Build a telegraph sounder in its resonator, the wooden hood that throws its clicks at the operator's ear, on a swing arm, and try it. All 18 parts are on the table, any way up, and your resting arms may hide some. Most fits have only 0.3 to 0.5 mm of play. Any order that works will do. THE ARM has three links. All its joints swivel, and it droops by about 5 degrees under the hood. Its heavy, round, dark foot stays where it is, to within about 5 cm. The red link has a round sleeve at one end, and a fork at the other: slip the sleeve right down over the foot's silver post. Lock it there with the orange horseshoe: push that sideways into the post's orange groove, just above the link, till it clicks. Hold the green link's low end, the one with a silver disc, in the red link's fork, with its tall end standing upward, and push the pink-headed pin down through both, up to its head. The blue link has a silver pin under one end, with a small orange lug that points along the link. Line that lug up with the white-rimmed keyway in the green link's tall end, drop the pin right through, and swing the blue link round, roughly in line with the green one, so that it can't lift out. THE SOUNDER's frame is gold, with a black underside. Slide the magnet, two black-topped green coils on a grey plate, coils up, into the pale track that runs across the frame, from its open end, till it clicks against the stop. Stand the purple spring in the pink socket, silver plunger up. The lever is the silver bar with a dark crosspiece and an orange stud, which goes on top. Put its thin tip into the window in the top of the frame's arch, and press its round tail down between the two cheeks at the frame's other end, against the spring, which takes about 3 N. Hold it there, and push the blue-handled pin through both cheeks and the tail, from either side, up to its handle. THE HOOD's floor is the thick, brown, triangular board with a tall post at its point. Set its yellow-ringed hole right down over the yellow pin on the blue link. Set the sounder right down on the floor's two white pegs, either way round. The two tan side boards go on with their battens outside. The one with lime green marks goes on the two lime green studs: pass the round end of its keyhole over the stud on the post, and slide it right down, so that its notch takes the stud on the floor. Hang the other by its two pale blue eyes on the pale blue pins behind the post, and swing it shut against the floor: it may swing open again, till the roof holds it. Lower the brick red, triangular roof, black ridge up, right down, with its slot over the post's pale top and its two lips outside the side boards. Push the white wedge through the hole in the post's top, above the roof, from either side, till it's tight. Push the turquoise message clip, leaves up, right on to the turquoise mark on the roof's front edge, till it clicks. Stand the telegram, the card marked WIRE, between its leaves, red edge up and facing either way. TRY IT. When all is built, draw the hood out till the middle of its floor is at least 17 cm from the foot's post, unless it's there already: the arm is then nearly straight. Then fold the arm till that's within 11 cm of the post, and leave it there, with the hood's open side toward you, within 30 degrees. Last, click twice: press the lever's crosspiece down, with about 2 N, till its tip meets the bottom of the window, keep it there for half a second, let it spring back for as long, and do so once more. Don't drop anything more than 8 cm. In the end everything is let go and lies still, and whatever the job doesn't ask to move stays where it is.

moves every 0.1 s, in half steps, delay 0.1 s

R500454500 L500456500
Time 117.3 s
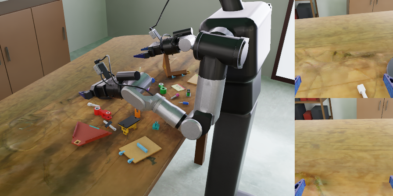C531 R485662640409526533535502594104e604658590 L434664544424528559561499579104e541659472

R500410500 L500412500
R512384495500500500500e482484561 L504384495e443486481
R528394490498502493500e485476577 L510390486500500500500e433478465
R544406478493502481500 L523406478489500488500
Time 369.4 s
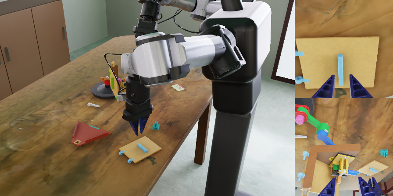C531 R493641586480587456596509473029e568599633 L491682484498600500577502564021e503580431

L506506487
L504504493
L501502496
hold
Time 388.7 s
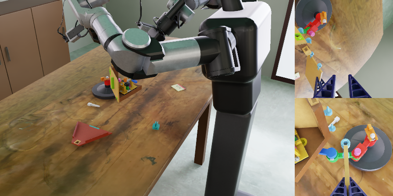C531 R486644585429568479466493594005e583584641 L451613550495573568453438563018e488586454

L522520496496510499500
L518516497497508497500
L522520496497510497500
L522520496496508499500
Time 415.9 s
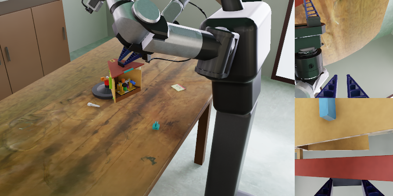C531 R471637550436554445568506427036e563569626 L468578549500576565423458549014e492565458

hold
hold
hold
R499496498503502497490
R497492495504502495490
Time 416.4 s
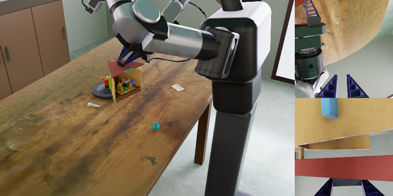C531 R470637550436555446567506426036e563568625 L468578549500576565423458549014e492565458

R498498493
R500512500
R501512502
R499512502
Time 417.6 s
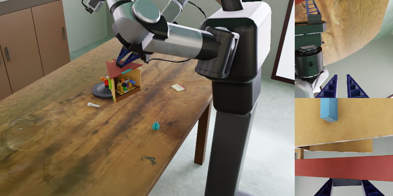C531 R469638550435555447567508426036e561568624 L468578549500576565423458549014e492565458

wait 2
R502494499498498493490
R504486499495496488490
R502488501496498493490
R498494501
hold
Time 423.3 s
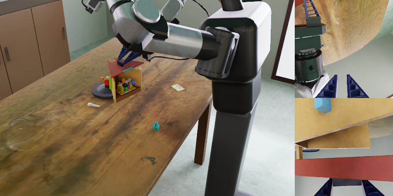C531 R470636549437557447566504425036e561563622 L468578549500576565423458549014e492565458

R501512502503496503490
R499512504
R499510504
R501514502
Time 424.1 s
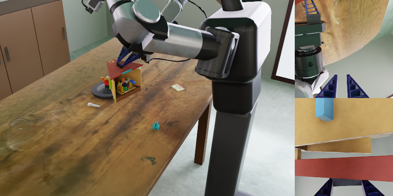C531 R469638550436556447567507426036e561566623 L468578549500576565423458549014e492565458

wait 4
R501494502497498495490
R501484504494496492490
R498488508495498496490
R494492505
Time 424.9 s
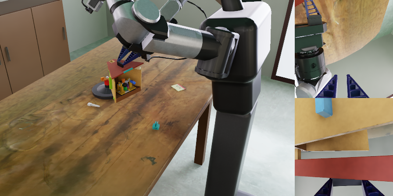C531 R470637550440557444569502427036e562568625 L468578549500576565423458549014e492565458

R498496501
R498496501
R498496501
R498496501
R498496501
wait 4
L495530496494502505500
L492560491488506507500
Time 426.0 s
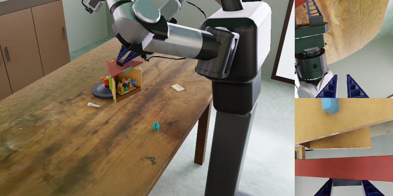C531 R469636550439557444569502428036e562569626 L468579549500576565424458550014e492566458

L491576489483506508500
L490574491483506508500
L491574489481506507500
L492572491484506506500
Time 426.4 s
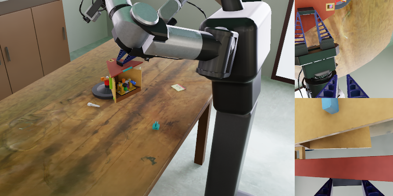C531 R469636550439556444569502428036e562569626 L466594547497584555429460558014e491569457

L494572492484508506500
L492574491482508505500
L494568492484506506500
L498544493491504503500
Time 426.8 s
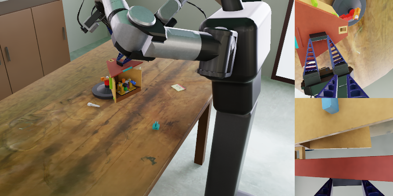C531 R469636550439556444569502428036e562569626 L464609545496589545433464566014e490571458

L497536495493504502500
L495536496491504502500
L497536497491504502500
L499528498493502502500
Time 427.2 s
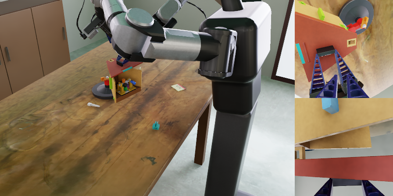C531 R469636550439556444569502428036e562569626 L463615544495592540436467569014e489573459

L499524498496502501500
L501520498496502501500
L499518498
L500518500496502501500
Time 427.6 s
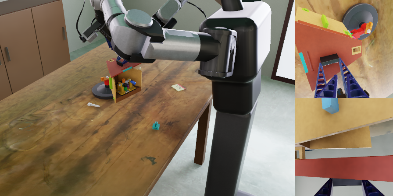C531 R469636550439556444569502428036e562569626 L462619543495593537437468571014e488574459

L498518499
L501516498496504501500
L501510498
L502506501
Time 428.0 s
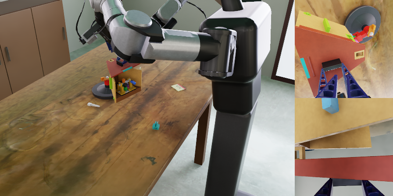C531 R469636550439556444569502428036e562569626 L462621543495593535438469572014e488575460

hold
hold
R504502499501500502490
R509502498502500507490
R513506498503498509490
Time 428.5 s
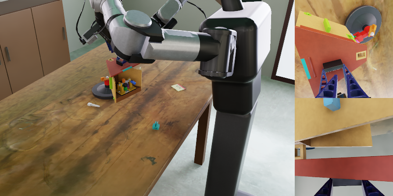C531 R470636550437555445569505427036e563568626 L462622543495593535438469572014e488575460

R513506500503498509490
R508506500
R506506500
hold
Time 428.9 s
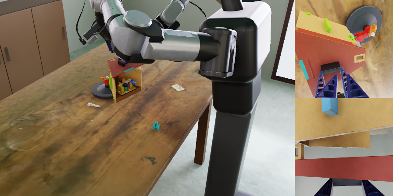C531 R471636550436553445569509428036e563568626 L462622543495593535438469573014e488575460

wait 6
R502506501499502498490
R503510503
R502514501
R500518500
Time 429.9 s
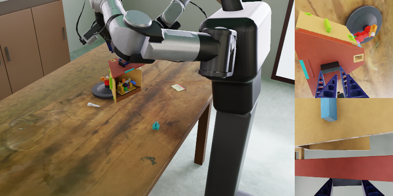C531 R472638551436553445568508427036e563569626 L462622543495594535438469573014e488575460

R500512500e498518506
R500510500
R500512500
R500510500
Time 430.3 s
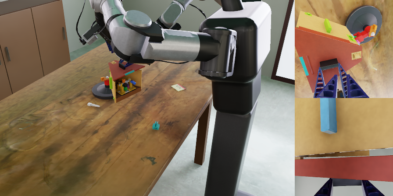C531 R472641551436554445568508428036e563571627 L462622543495594535438469573014e488575460

R499510498
R498512499
R500510500
R501508498
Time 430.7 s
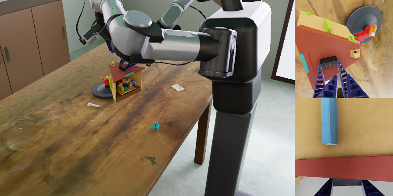C531 R472643551436554445568508427036e563573627 L462622543495594535438469573014e488575460

R499512498
R500510500
R502508501
R502506501
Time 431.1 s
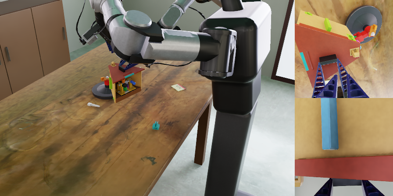C531 R471643551435553445568508428036e562574628 L462622543495594535438469573014e488575460

R502506501
R502506501
R502506501
R502506501
R502506501
R500500500
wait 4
R510500507499498502490
R523500513
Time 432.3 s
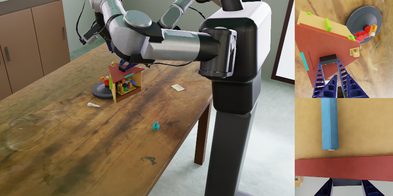C531 R472643551436553445569508428036e564574629 L462622543495594535438469573014e488575460

R528502517499498502490
R526502516499496502490
R528500517498496499490
R528500517498496499490
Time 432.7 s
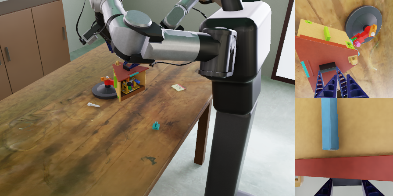C531 R478643555437552443570509429036e569577633 L462622543495594535438469573014e488575460

R526502516
R524502518499496502490
R526502518
R523502519
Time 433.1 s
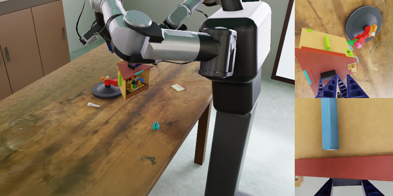C531 R482643559437551441572509431036e576581637 L462622543495594535438469573014e488575460

R523502519498496499490
R525502520e544542521
R522502523498498501490
R520502523
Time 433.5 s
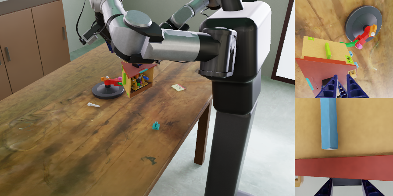C531 R487643563438551440574510433036e583586641 L462622543495594535438469573014e488575460

R517502522498498499490
R515502519
R511502518
R507502511e520528504
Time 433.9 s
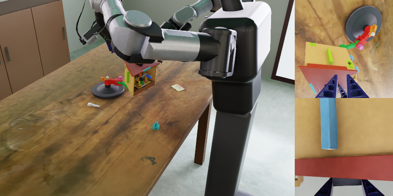C531 R490643567439550438574509434036e590592643 L462622543495594535438469573014e488575460

R508502509500498500490e520534502
R509502511
R509502513
R509502513
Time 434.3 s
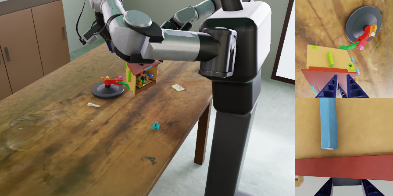C531 R491643569440550438575509434036e593596643 L462622543495594535438469573014e488575460

R507502511e516524501
R505502506e513524500
hold
hold
